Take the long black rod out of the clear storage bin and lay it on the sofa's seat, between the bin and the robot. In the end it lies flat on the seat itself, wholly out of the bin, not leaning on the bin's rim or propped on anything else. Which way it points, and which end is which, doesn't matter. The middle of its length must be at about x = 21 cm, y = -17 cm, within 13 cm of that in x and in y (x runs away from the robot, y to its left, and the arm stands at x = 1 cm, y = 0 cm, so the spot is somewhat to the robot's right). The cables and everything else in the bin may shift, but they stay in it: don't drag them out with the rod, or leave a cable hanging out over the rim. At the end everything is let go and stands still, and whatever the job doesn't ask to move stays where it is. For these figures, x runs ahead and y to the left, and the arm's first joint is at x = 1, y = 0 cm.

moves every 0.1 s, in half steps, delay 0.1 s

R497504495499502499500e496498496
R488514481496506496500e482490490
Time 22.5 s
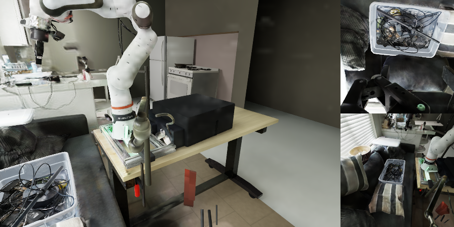C519 R340519491486597481560493421087e468460522

R474532461490516491500e462478477
R456554435484526485500e434466460
R438580416480538477500e406456443
R425608404478548470500e377452428
R412636401475560465500e350454416
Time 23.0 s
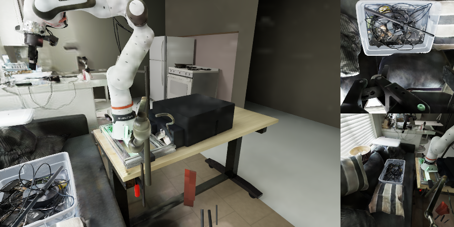C519 R336526481491596474549482415087e460457518

R405664405476572460500e330464406
R403690417479582455500e311478400
R408714432483590450500e300498397
R418734448485598447500e291520401
R429750469491604447500e287544405
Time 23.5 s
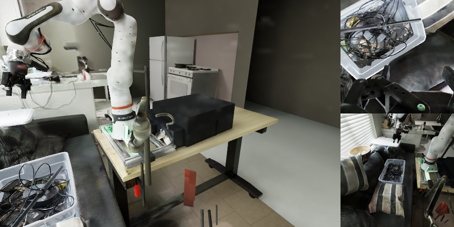C519 R323559463500592460498460408087e432452503

R447762488495608445500e291566414
R466766508502608446500e301586423
R489764525508606448500e316602430
R509752538513600452500e335612442
R528732546514594457500e357614453
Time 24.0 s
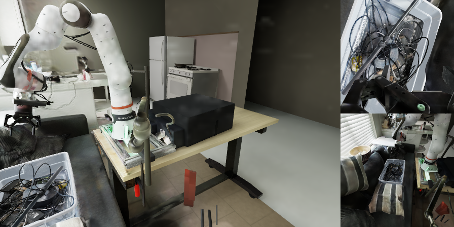C519 R320608463504591458430473434087e398463488

R540704551516584461500e379610465
R541668550515572468500e404598476
R532628539514558475500e428580485
R514584526510542485500e453556493
R496542510505526494500e474532499
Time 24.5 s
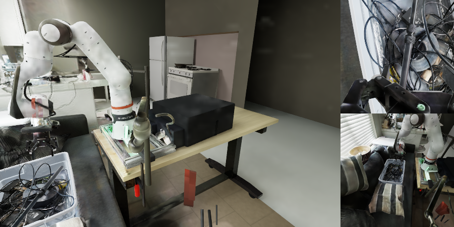C519 R332644473509594466404498470087e378480481

R484514500500516500500
R480500496499512501500
R481496497497510503500
R483496498499508501500
R486496498499506501500
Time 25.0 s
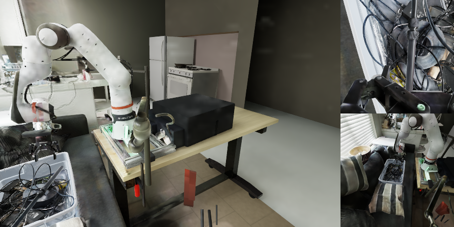C519 R333648474509594467403501477087e375484480

R489496498
R493498499
hold
hold
hold
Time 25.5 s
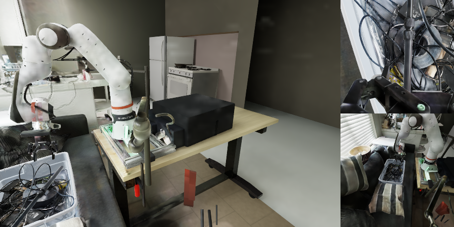C519 R331647474507594467402500479087e375484481

hold
R501516496500500500461
R501532490500500500461
R502560483500500500464
R501586477500498500474
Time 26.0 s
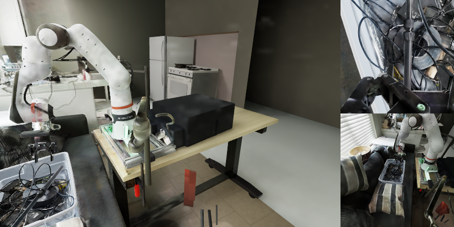C519 R331648472507594466402500481069e374485481

R500588482501496501484
R500596482501496501494
R499600480
R496600478
R496602478500494503500
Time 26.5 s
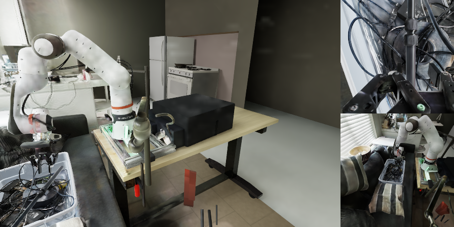C519 R332662467507594467402501483047e368496478

R496602478500494503500
R497592482500494503500
R498582485500494503500
R495566490500494503500
R493552493499494504500
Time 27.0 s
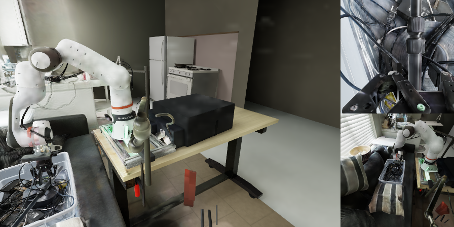C519 R334677462508594467402502482048e363510476

R493534499499494504500
R495522503499494504500
R495512506500494503500
R498508506500494503500
R498508506500494503500
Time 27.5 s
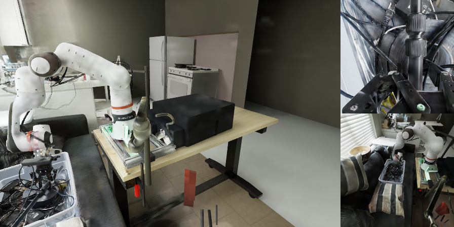C519 R333682461507594466402501482048e362515476

R500508506500494503500
R500508506500496503460
R502506504501498501460
R500504503501498501460
R500502500500498500465
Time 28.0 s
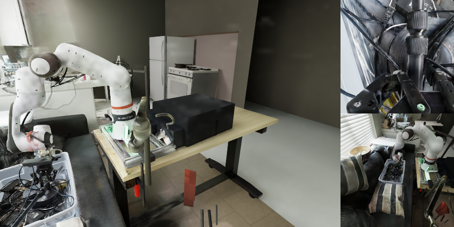C519 R333683462507594467402500480030e362515476

R499500499500500500475
R499500499500500500475
R499500499500500500475
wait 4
R499486499
R499472499
R500444500
R501416501504500501490
R509376511511500502490
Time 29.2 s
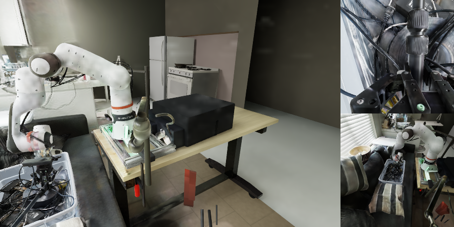C519 R332682462506594467402500480024e362514476

R522342520520500502490
R529362518517500499490
R543362524517500499490
R552368532518502497490
R553386539515502498490
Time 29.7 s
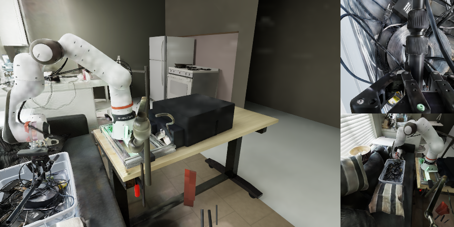C519 R331665464503597475402498479024e369500472

R549398535511502496490
R540422524505502497490
R531442517
R525458511
R522466509
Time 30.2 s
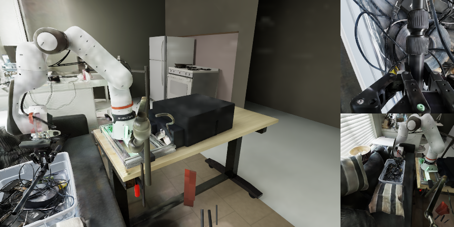C519 R335655468503598481402498479024e375489471

R520468507
R516468506
R513470503
R508474499
R505482497
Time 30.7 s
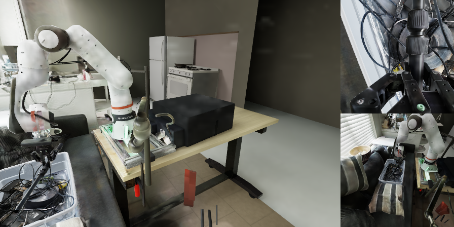C519 R337652469504598482402500479024e376487471

R503492497
hold
R500506500
R499508499
R499508499
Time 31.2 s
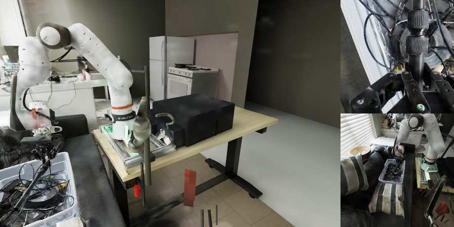C519 R338650469503598482402500480024e378484472

R497508497
R496508499
R496508499
R494508500
R494506500
R494506500
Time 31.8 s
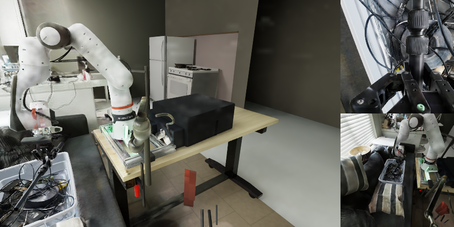C519 R338650469504598481402500480024e378484472

R493504499
R494502500
hold
hold
hold
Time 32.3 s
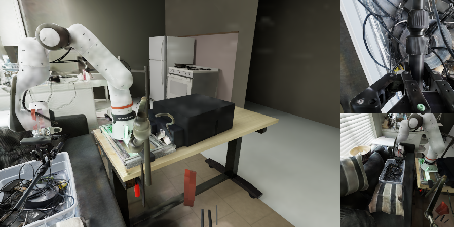C519 R337651469504598481402500480024e377485472

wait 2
R511500515
R522500530500498497490
R540500554501494493490
R557498572504488490490
R563496574503486487490
R567492575505484486490
R568488574503480484490
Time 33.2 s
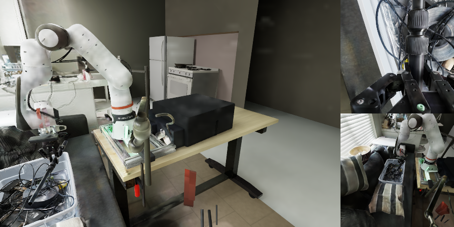C519 R343652479510598483403505476024e376485474

R570486575503478484490
R554484553502484489490
R554484553502484489490
R556484558503482487490
R564486567503480484490
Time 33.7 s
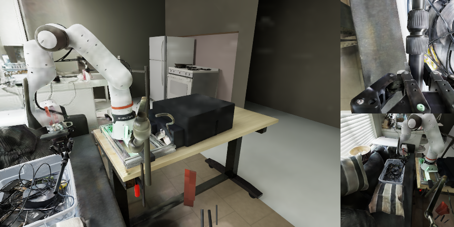C519 R352653492521597488407515466024e376485476

R551486554502484489490
R551496554502484489490
R553508558502482489490
R559518566503482487490
R549516554504486490490
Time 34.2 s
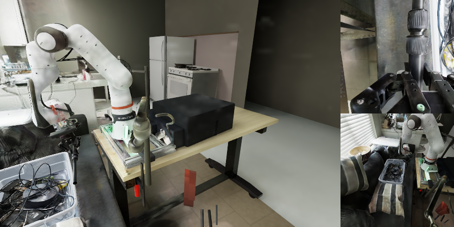C519 R361653504530595492413523457024e375486478

R543534551501490493490
R538550547501494496490
R536566550
R521558540
R510572531
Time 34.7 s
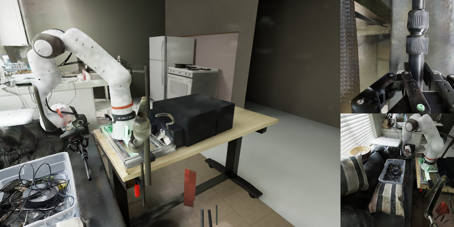C519 R370659513536593494417529453024e370492481

R503584521503498505490
R500596516503498505490
R499580513503498505490
R499586510
R498590509503500505490
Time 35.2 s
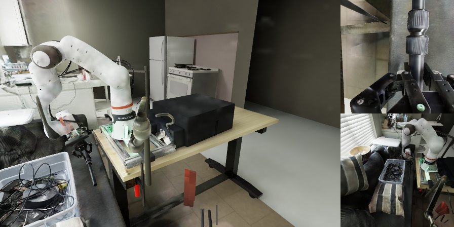C519 R372672516536593494417529452024e363505486

R495598506503500505490
R495604506503500505490
R496608507503500505490
R498596506504500504490
R499584507504500504490
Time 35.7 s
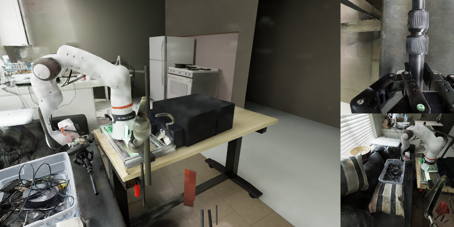C519 R372688516536593493417529452024e358519490

R498564506504500504490
R496550504505502507490
R497532503505502507490
R497518503503502505490
R500510503503502505490
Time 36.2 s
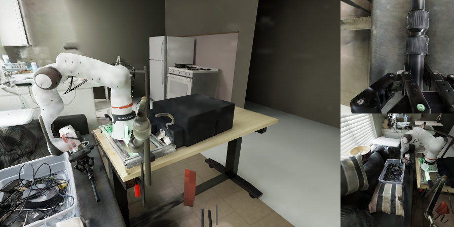C519 R371698516536593494417529452024e357530491

R501506501
R503504503503502505519
R504504501503502503519
R506502502503500503519
R506502502501500501512
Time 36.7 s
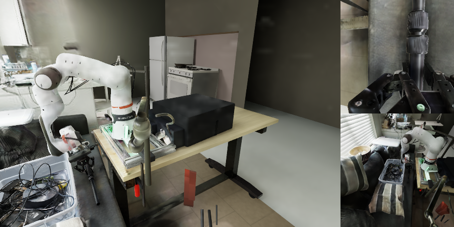C519 R371698517535594494416528453036e357530491

R504502501
R506502500
R506502500
R506502500
R506502500
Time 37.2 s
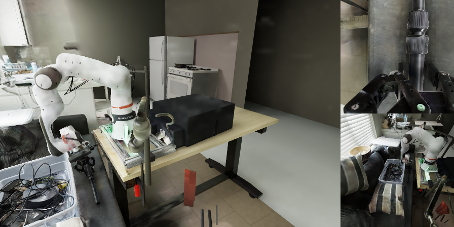C519 R371698517534594494416527453044e357530491

R506502500
R506502500
R506502500
R506484500
R506464500
R503424500
R493384499
R483342495
